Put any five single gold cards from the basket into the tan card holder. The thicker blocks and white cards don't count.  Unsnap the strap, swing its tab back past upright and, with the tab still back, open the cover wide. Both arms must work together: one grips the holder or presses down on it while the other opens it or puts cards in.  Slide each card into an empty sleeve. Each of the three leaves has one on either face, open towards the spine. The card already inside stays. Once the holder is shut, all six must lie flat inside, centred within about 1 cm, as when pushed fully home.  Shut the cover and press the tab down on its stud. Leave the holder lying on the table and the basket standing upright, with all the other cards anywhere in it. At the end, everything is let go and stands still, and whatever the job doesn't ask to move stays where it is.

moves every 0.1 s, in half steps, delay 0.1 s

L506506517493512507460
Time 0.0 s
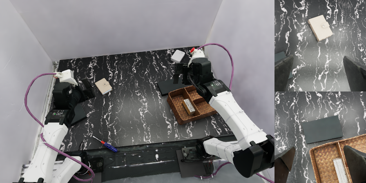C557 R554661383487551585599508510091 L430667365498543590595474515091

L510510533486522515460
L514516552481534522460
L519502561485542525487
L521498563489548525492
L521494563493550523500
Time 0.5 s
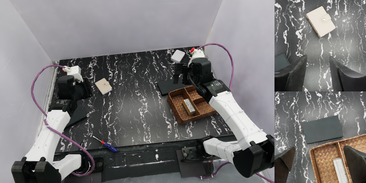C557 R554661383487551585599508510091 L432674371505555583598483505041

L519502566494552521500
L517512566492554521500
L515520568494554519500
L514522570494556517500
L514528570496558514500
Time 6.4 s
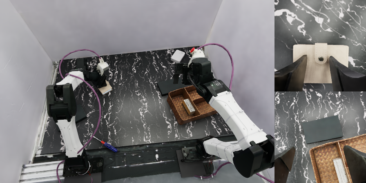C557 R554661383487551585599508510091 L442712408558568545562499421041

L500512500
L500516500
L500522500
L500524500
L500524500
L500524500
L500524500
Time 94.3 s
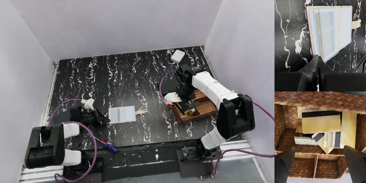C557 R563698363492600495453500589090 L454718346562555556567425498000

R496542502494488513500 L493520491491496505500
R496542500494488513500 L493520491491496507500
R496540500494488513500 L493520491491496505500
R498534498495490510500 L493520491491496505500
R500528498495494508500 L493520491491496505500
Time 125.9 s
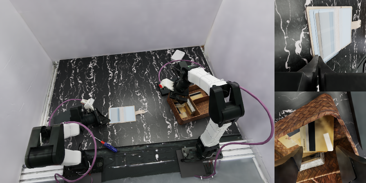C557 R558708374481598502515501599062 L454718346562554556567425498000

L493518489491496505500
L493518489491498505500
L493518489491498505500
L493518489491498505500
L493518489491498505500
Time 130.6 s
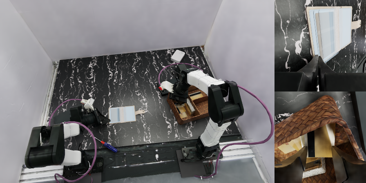C557 R558712374481598503514500599046 L454718346562554556567425498000

R500496500500500500520 L493518489491498505500
R500496500500500500515 L493518489491496505500
R500496504 L493518489491498505500
R500496504 L493518489491498505500
R500496504 L493518489491498505500
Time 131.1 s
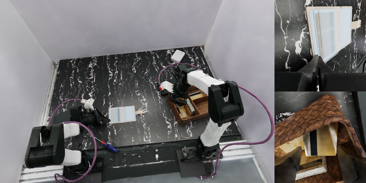C557 R558712373481598503514500599066 L454718346562554556567425498000

R500496504 L493518489491498505500
R500496504 L493518489491496505500
R500496504 L493518489491498505500
R500496504 L493518489491498505500
R500496504 L493518489491498505500
R500496504 L493518489491496505500
R500498504 L493518489491498505500
R500498504 L493518489491498505500
R498498504 L493518489491498505500
R498498504 L493518489491498505500
R498498504 L493518489491496505500
R500494504 L493518489491498505500
R500490504504500500500 L493518489491498505500
R498494502508500499500 L493518489491498505500
R496500500514500498500 L493518489491498505500
R496506498519500496500 L493518489491496505500
R495518493521500496500 L493518489491498505500
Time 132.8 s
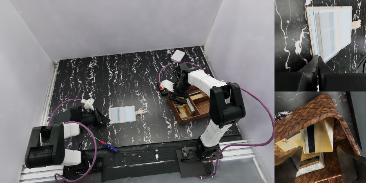C557 R558709374481598509514494599066 L454718346562554556567425498000

R493524493521500496500 L491518489491496505500
R494526499523502496500 L493518489491498505500
R493520505516502498500 L493518489491498505500
R495516508512502497500 L493518489491498505500
R495512510508502499500 L493518489491498505500
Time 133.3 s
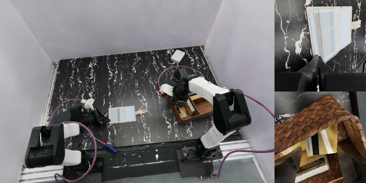C557 R558711373482597517513485598066 L454718346562554556567425498000

R498514504 L493518489491498505500
R498516498 L493518489491498505500
R496516496 L493518489491498505500
R498514496 L493518489491498505500
R498508500 L493518489491498505500
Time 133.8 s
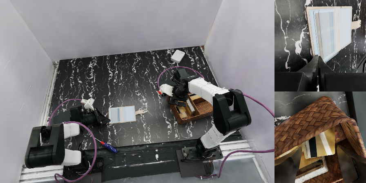C557 R558712374483597520514483598066 L454718346562554556567425498000

R498504500 L493518489491498505500
R496504498 L493518489491498505500
R496504498 L493518489491498505500
R496504498 L493518489491498505500
R496504498 L493518489491498505500
R496504498 L493518489491498505500
R496504498 L493518489491498505500
R496504498 L493518489491496505500
R498504498 L493518489491498505500
R498504498 L493518489491498505500
R498504498 L493518489491498505500
R498504498 L493520489491498505500
R498508498 L493518489491498505500
R500514498 L493518489491498505500
R500518498 L493518489491498505500
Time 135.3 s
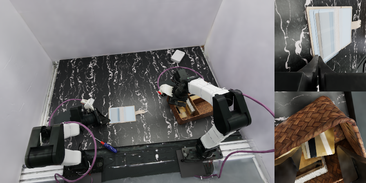C557 R558712374483596521514481597066 L454718346562554556567425498000

R502522496 L493518489491498505500
R502524496 L493520489491498505500
R505526494 L493518489491498505500
R505524494494500499500 L493518489491498505500
R505524494494500499500 L493518489491498505500
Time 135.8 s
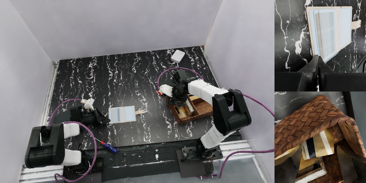C557 R557713375483596523514479597066 L454718346562554556567425498000

R505522492494500499500 L493518489491498505500
R505522492492500499500 L493518489491498505500
R505522492492500499500 L493518489491498505500
R505522490492500499500 L493518489491498505500
R505522492492500499500 L493518489491496505500
R505522492492500499500 L493518489491498505500
R505522490492500499500 L493518489491498507500
R505522490492500499500 L493518489491498505500
R505522492492500499500 L491518489491496505500
R505522492492500499500 L493518489491498505500
R505522490492500499500 L493518489491498505500
R505522490492500499481 L493520489491498505500
R505522492492500499481 L493518489491498505500
R505520492494500499486 L493518489491498505500
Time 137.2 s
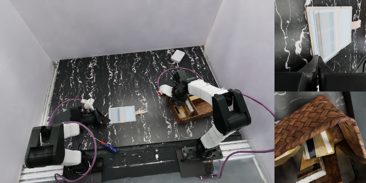C557 R557714374483596522514480597054 L454718346562554556567425498000

R504512498 L493518489491498505500
R504512498 L493518489491498505500
R504510498 L493520489491498505500
R506512499 L493518489491498505500
R506512499 L493518489491498505500
R504512498 L493518489491498505500
R504510498 L493518489491498505500
R506510499 L493518489491498505500
R504510498 L493518489491498505500
R504512498 L493520489491496507500
R504510498 L493518489491498505500
R506510499 L491518489491496505500
R504510498 L491518489491496505500
R504512498 L493518489491498505500
R504510498 L493518489491498505500
R504512498 L493518489491498505500
R506500497 L493518489491498505500
R506488497 L493520489491498505500
R507474495 L493518489491498505500
R507462495 L493518489491498505500
R507440493 L493518489491498505500
R507420495 L493518489491498505500
R506410503502504500479 L493518489491498505500
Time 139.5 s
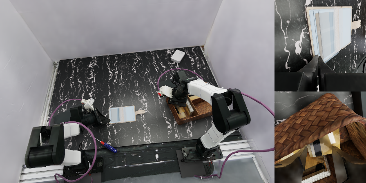C557 R558714372483597518514484598047 L454718346562554556567425498000

R506410505504508500479 L493518489491498505500
R510428499502522500484 L493518489491498505500
R513446493500536500500 L493518489491498505500
R515454490500548500500 L493518489491498505500
R517454492504554500500 L493518489491498505500
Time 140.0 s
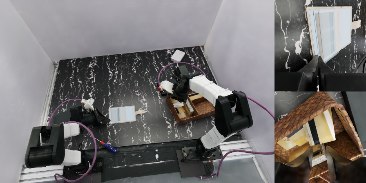C557 R557706372484597518526487596026 L454718346562554556567425498000

R518452498506558499500 L493518489491498505500
R520452500508560499500 L493518489491498505500
R520456502506560497500 L493518489491498505500
R520458502506560497500 L493518489491498505500
R520458502508560497500 L493518489491498505500
